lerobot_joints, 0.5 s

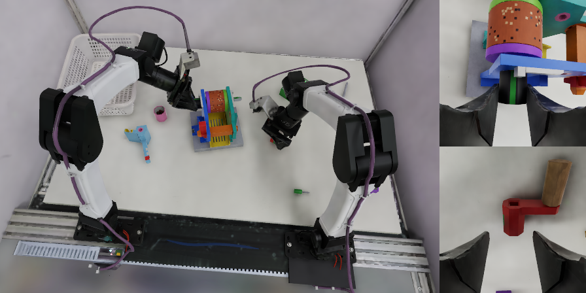R joints 15 110 77 -51 -14 -50, 335 -203 36, 3 25 -97, 90 -42 -8, 56. L joints -13 110 90 -48 54 41, 375 92 154, 5 -84 -53, -92 -25 30, 32. Camera -122 -14 829, 46 2 -89, 7 -100 1
{"right_j1.pos": 14.9, "right_j2.pos": 110.1, "right_j3.pos": 76.9, "right_j4.pos": -51.3, "right_j5.pos": -13.6, "right_j6.pos": -49.5, "right_grip.pos": 66, "left_j1.pos": -13.3, "left_j2.pos": 110.3, "left_j3.pos": 89.9, "left_j4.pos": -47.6, "left_j5.pos": 53.6, "left_j6.pos": 41.3, "left_grip.pos": 38}

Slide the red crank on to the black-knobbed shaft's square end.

{"right_j1.pos": 15.3, "right_j2.pos": 111.5, "right_j3.pos": 75.1, "right_j4.pos": -47.3, "right_j5.pos": -13.4, "right_j6.pos": -49.0, "right_grip.pos": 64, "left_j1.pos": -13.4, "left_j2.pos": 109.5, "left_j3.pos": 88.4, "left_j4.pos": -45.1, "left_j5.pos": 55.0, "left_j6.pos": 41.0, "left_grip.pos": 0}
